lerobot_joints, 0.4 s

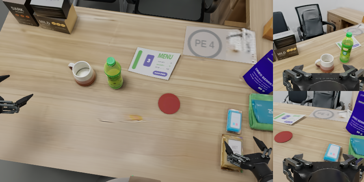R joints -118 70 69 135 25 -29 -31, 296 -321 106, 77 24 -59, 29 -96 -1, 103. L joints 130 -45 -105 -122 -53 29 47, 336 417 254, 75 -39 -54, -48 -88 -2, 103. Camera 120 18 924, 35 5 -94, 15 -99 0
{"right_j1.pos": -117.7, "right_j2.pos": 70.2, "right_j3.pos": 69.1, "right_j4.pos": 135.5, "right_j5.pos": 25.2, "right_j6.pos": -28.9, "right_j7.pos": -31.1, "right_grip.pos": 100, "left_j1.pos": 129.6, "left_j2.pos": -45.2, "left_j3.pos": -104.8, "left_j4.pos": -121.7, "left_j5.pos": -53.4, "left_j6.pos": 29.0, "left_j7.pos": 47.5, "left_grip.pos": 100}

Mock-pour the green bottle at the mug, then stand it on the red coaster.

{"right_j1.pos": -117.7, "right_j2.pos": 70.2, "right_j3.pos": 69.1, "right_j4.pos": 135.5, "right_j5.pos": 25.2, "right_j6.pos": -28.9, "right_j7.pos": -31.1, "right_grip.pos": 100, "left_j1.pos": 129.4, "left_j2.pos": -23.3, "left_j3.pos": -86.0, "left_j4.pos": -117.3, "left_j5.pos": -58.5, "left_j6.pos": 12.6, "left_j7.pos": 34.4, "left_grip.pos": 100}
